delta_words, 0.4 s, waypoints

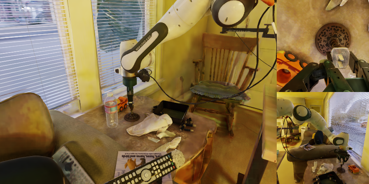R -51 451 867, 0 100 0, 6 0 -100, 34. Camera 544, -1 40 91, 100 1 0

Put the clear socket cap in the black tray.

R right 10 up 44 away 1 tipaway 0 close 34
